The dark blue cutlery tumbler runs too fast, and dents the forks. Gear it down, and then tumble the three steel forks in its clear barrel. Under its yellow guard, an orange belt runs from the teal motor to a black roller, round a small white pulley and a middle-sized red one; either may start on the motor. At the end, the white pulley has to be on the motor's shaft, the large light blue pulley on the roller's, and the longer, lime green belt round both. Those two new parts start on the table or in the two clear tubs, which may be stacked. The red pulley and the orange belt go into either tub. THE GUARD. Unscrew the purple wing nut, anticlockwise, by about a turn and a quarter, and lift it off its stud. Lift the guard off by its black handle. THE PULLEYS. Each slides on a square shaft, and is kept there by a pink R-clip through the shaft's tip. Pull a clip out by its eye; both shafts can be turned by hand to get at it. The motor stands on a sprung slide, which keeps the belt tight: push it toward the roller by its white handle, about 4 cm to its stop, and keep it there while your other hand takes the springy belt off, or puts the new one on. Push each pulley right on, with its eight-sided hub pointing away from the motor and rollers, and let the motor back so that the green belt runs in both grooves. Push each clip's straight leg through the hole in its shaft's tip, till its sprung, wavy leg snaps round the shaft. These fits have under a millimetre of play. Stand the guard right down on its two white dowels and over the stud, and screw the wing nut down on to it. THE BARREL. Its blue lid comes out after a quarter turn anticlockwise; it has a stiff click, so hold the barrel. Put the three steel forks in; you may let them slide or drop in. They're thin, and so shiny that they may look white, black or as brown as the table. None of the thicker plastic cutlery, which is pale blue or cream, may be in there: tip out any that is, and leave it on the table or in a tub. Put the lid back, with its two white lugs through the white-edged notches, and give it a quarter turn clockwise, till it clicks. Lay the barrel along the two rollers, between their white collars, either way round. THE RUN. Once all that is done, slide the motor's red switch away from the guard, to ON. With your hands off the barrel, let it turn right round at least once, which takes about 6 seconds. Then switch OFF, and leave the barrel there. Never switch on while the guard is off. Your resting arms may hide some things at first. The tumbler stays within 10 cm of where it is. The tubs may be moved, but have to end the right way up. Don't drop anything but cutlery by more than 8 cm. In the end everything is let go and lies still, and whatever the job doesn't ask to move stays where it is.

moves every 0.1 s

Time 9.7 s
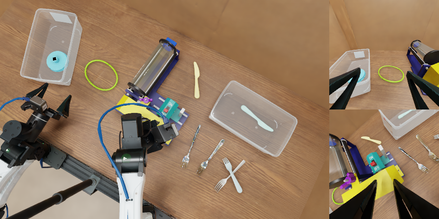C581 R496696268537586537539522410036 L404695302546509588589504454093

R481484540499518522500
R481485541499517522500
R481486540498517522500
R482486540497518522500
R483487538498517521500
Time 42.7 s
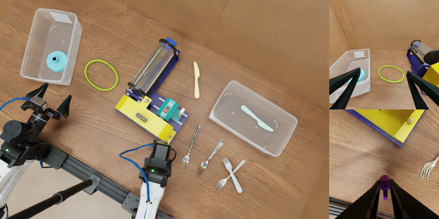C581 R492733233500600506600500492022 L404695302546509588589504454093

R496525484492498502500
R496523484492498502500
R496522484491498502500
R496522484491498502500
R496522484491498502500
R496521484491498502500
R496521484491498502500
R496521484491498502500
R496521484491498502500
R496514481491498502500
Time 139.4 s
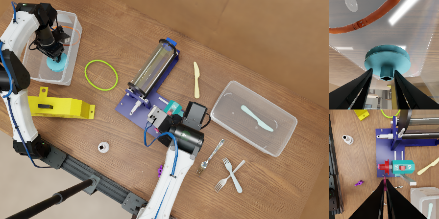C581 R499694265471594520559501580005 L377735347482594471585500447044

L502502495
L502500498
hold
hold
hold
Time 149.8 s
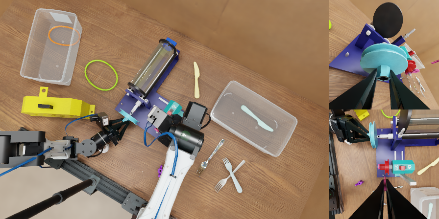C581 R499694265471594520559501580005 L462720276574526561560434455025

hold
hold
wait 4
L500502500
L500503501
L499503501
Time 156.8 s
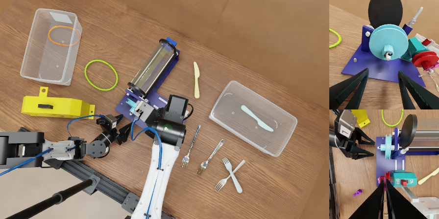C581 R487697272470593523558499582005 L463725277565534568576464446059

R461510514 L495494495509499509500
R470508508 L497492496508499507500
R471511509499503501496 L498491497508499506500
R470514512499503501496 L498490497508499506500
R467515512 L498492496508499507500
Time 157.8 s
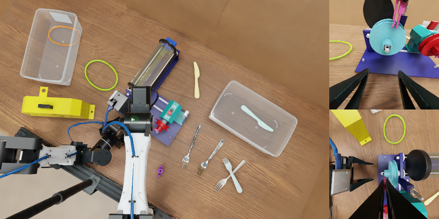C581 R466702282468591526559498581005 L460726275556536575581495442059

R490514502497501500496 L498493497506499505500
R493514502 L500492498504499502500
R495514501497500499496 L500491498
R496516499496500499496 L500492498
R496518499496500499496 L500493498
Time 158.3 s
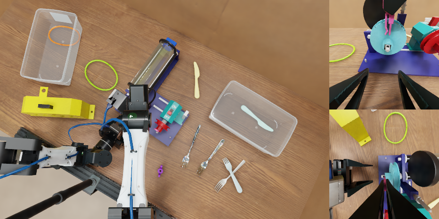C581 R464705284468592524560500580005 L459726275553536577582500443059

R496513499497500500496 L501493498
R496510499 L501493499
R496509498 L501495499
R496508498 L501497499
R496508498
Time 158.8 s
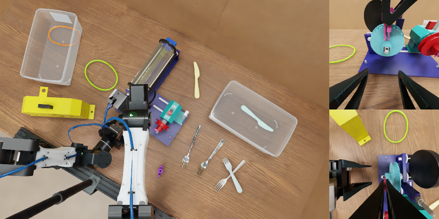C581 R464706284468592523560500580005 L459725274554534577582500443059

R496508498
R497507498
R498504499
hold
hold
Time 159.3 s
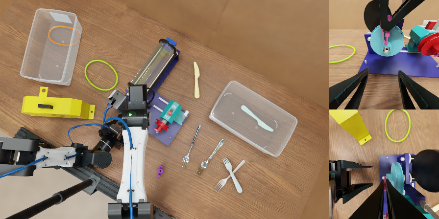C581 R463708283468592522560502580005 L459724274554534577582500443059

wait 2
R501502500
R501503500
R501504500499500499496
R501504500
R501504500
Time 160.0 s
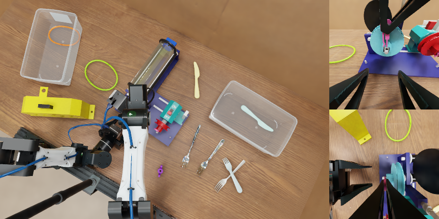C581 R464709283468592522560502580005 L459724274554534577582500443059

R501503500
R501503500499500499496
R501503500
R501502500
hold
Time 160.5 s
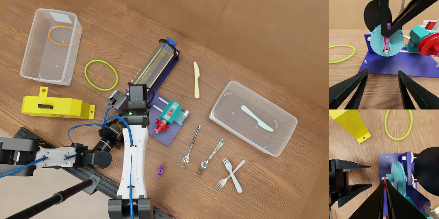C581 R464711283469593521560502580005 L459724274554534577582500443059

hold
hold
R500500501
hold
R500501501
R500501501499500500496
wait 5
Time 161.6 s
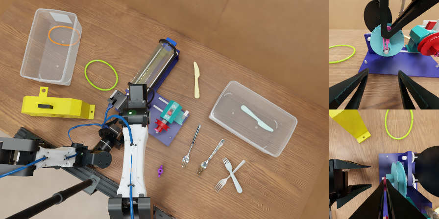C581 R464712283469593520560503580005 L459724274554534577582500443059

R500499502
R500498502
R500497502
R500497502
R500497502
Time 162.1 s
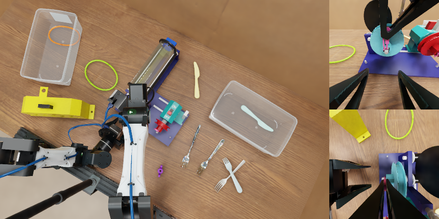C581 R464712283469593519560503580005 L459724274554534577582500443059

R500497501
R500498501
hold
hold
R500500501
R500501501
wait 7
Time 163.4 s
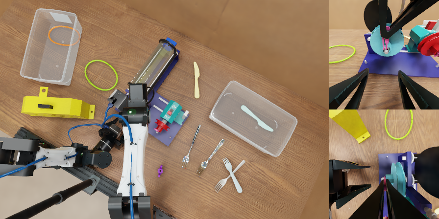C581 R464712284469593520560503580005 L459724274554534577582500443059

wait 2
R500502499
R500503500
R500504499
R500505499499499500496
R500505499
R500505499
R500505499
R500505499
R500505499
R500504499
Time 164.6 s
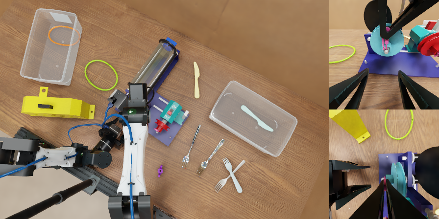C581 R464712284469593519560503580005 L459724274554534577582500443059

R500503499
R500502499
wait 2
R501503500499500500496
R500505500
R501508500
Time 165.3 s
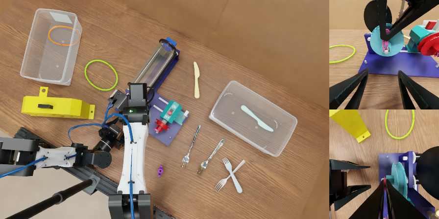C581 R464713284469593519559504580005 L459724274554534577582500443059

R500510500497500500496
R500512500497500500496
R500514501496500500496
R500514501496500500496
R500514501496500500496
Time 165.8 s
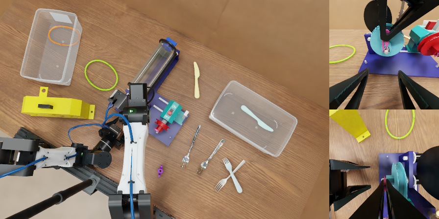C581 R464714284469593518559504580005 L459724274554534577582500443059

R500514501497500500496
R500509501
R500504500
R500504501
R500504500
R500504500
R500502500
R500500500
R500500500500500500514
R500500500500500500514
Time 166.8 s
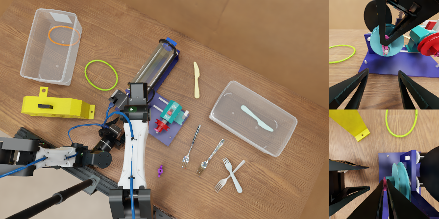C581 R464716284468593517559505581012 L459724274554534577582500443059

R500500499500500500510
R500501498
R500500498
hold
R504489497
R507479496
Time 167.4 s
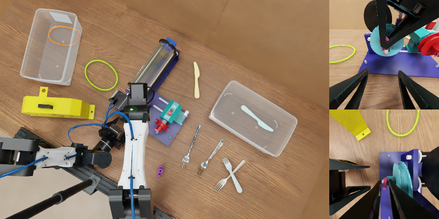C581 R463716282468594514559508581017 L459724274554534577582500443059

R511468497
R514457502506501500500
R522455498508501501500 L512499493498500501500
R528454493511501502500 L525497485495500503500
R531456491512500502500 L535492481493500500500
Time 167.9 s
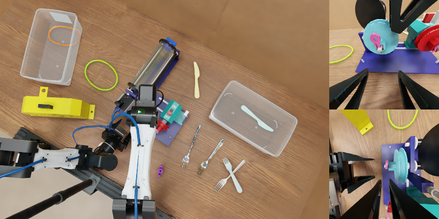C581 R472708277469594513560509579017 L464725271552539576581505442059

R531464485511499502500 L537490478491499497500
R530476479508498503500 L535493476491498498500
R529485475506497503500 L532498475491497499500
R527492476506497503500 L521503484493497498500
R523494479507497502500 L509507493495497497500
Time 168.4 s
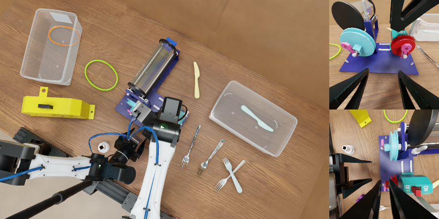C581 R485704269467593518561506579017 L476720262551546572582500442059

R519495482507497502500 L501510499498498499500
R515494487507497502500 L499511500
R512494490507498502500 L499511500
R507496494506498501500 L499511500
R504496496506498501500 L500508500
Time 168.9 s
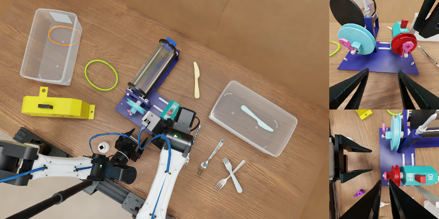C581 R491707263466592520560505580017 L476722262550547572582499443059

R502497498506499501500 L500504500
R502497498505500501500
R502496498505500501500
R502496498505500501500
R502495498505500501500
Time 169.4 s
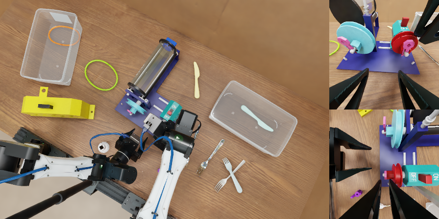C581 R492710262465591521559504581017 L476722262550547572582499443059

R501492499504500501500
R500490501504501501500
R500489501504501501500
R500489501504501501500
R500489501504501501500
R500489501504501501500
